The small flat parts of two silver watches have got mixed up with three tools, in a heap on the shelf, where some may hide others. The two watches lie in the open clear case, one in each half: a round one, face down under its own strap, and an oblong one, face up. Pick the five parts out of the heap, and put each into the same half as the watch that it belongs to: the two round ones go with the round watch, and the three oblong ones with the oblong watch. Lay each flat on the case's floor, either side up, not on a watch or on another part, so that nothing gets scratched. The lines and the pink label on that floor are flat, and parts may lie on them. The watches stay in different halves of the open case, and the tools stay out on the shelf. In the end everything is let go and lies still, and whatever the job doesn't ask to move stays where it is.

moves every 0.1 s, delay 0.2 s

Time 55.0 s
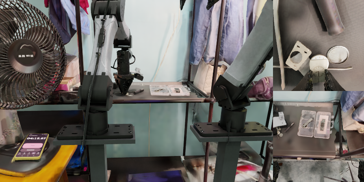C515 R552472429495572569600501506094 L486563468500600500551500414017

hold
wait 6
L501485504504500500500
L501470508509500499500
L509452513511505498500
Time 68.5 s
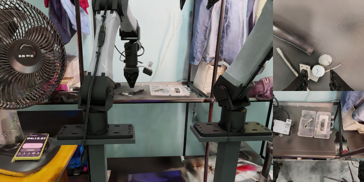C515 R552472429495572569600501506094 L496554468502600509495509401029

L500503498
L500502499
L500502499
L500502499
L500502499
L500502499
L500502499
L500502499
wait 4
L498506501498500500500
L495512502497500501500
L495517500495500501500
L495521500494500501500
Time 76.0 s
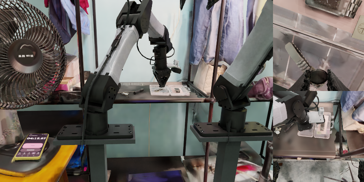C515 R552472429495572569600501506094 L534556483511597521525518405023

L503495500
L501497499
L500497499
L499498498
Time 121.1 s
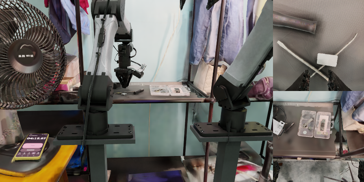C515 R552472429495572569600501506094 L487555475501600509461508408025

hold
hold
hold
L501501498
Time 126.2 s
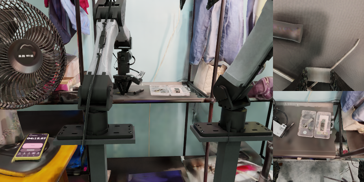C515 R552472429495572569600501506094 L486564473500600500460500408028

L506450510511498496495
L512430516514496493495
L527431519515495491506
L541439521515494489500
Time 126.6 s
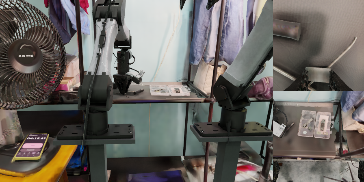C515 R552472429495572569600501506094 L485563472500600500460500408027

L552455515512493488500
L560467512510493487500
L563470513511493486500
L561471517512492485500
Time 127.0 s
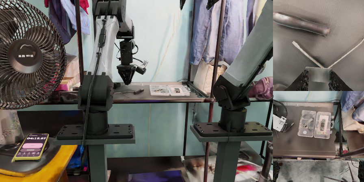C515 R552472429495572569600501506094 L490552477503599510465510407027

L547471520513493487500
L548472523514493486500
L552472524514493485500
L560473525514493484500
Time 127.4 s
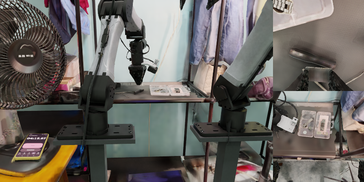C515 R552472429495572569600501506094 L505552476508599511471513405027

L553474522513495486500
L554476523513495485500
L555479524513494485500
L561481525513493484500
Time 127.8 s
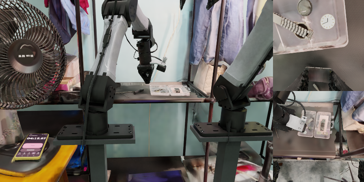C515 R552472429495572569600501506094 L516550477513598517476520405027

L553481523511495486500
L555482523512495485500
L556483525512494484500
L562484525513493483500
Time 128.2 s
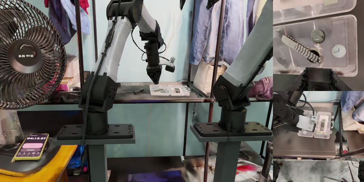C515 R552472429495572569600501506094 L527551479518596522482525405027

L554483523512495485500
L555483522512495485500
L553481525513494485500
L553481526514494485500
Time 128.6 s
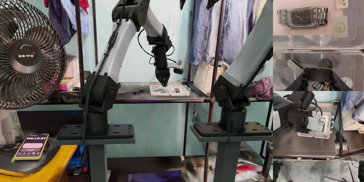C515 R552472429495572569600501506094 L537554480522594526488529405027

L547480524513495487500
L543478523512496488500
L539476524512497489500
L536475523512497489500
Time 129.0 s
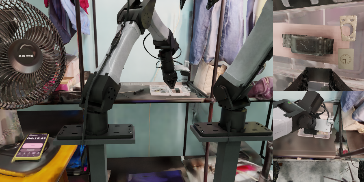C515 R552472429495572569600501506094 L546557482526592529494532405027

L534477520511498490500
L533477519510498490500
L531476519510499490500
L530475518510499491500
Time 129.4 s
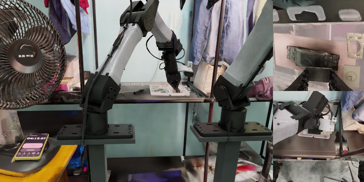C515 R552472429495572569600501506094 L552558483527591532497534406027

L530475518510499491500
L529474517510499491500
L528475516510500492500
L527476516509500492500
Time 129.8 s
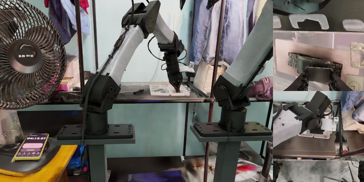C515 R552472429495572569600501506094 L554559484528590533498535406027

L526476516509500492500
L524476515509500492500
L522477513508500492500
L522477513508500493500
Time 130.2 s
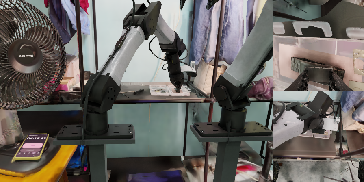C515 R552472429495572569600501506094 L556559485528590534499536407027

L522477513508500492500
L522477513508500492500
L519479511507500493500
L514483509506500495500
L508489506504500496500
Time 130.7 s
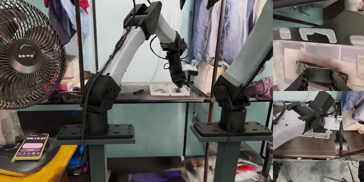C515 R552472429495572569600501506094 L558556487530588537500539408027

L503495503
L500498501
hold
L498500499
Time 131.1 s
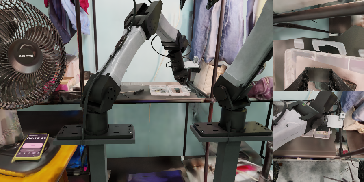C515 R552472429495572569600501506094 L562553489534585541501543410027

L498500498
L498500498
L499500498
L499500498
L499500498
L499500498
L500500498
L500499498
L500498499
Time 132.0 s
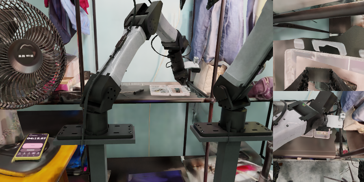C515 R552472429495572569600501506094 L562554489534585541501543410027

L500497499
L501497500
L501497500
L501500499500500500500
L502505497499500501500
L501508497
L500512497498500502500
L500512498
L501513498
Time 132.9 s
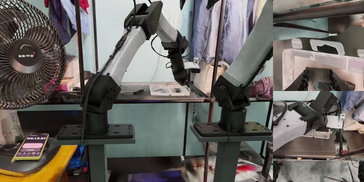C515 R552472429495572569600501507094 L561554488534585540501542409027

L500516498498500503500
L500517498498500503500
L500518497497500503500
L500520497497500503500
L500522497497500503500
L499523497497500503500
L499524497497500504500
L499525497496500504500
L499526496496500504500
L499525497496500504500
L500523497497500503500
L500521497497500503500
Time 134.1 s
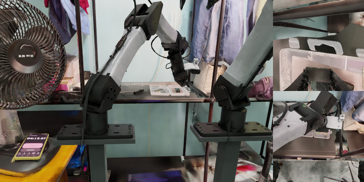C515 R552472429495572569600501507094 L561556488533586539501541409027

L499521497497500503500
L500521497497500503500
L500519497498500503500
L500512498
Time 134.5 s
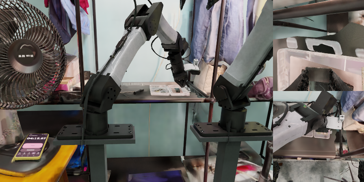C515 R552472429495572569600501507094 L561557488533586538500541409027

L500503500
L499498502
L498498502
L498498502
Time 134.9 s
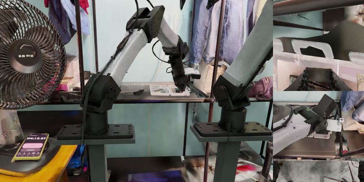C515 R552472429495572569600501507094 L561561486531588536499538408027

L498498502
L499498502
L499498502
L499498502
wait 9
L501499500500500500514
L501498500500500500509
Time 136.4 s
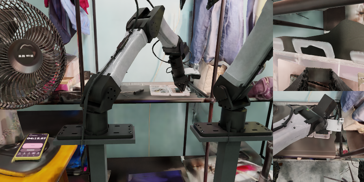C515 R552472429495572569600501507094 L561561487531588537499539408027

L501483501502500498500
L502469501503500496500
L503447501508500492500
L504424501512500488500
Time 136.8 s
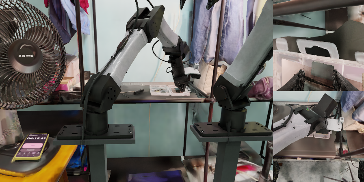C515 R552472429495572569600501507094 L561561488531587538500540408036

L504429501511500489500
L503429500513500487500
L500439496512500488500
L497455492509501490500
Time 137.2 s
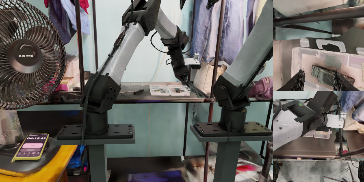C515 R552472429495572569600501507094 L561549487535583544502546411036

L500458494508501490500
L502463497507501491500
L503469498506501492500
L503475498504501493500
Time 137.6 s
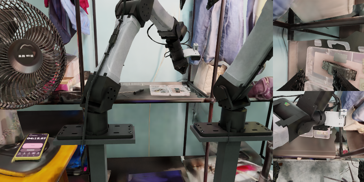C515 R552472429495572569600501507094 L560536486540576551505554416036

L503479498503501494500
L503480498503501494500
L503481498503501494500
L503480498502501494500
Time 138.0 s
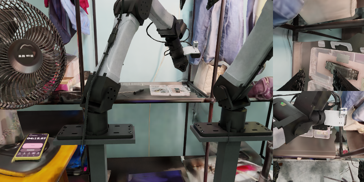C515 R552472429495572569600501507094 L560534486541575552506555417036

L503480498502501494500
L503480499502501495500
L502486500502500496500
L501496500
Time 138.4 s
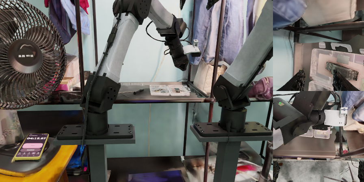C515 R552472429495572569600501507094 L560533485543574553506556417036

L499503500
L499506500
L499504501
L499503501
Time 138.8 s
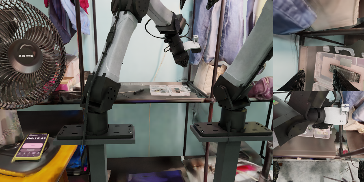C515 R552472429495572569600501507094 L561528485546571554508557418036

L499503501
L499503501
L499503501
L500503500
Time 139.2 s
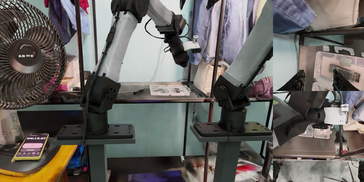C515 R552472429495572569600501507094 L561528485546571554509557418036

L500503500
L500503500
L500503500
L500503500
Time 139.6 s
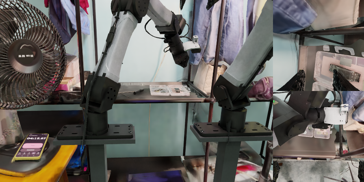C515 R552472429495572569600501507094 L561528485546571554509557418036

L500503500
L500503500
L500502500
L500502500
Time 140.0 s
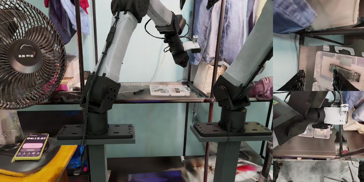C515 R552472429495572569600501507094 L561528485546571554509557418036

L500502500
L500502500
L500502500
L500502500
L500502500
L500502500
L500502500
L500502500
L500502500
done
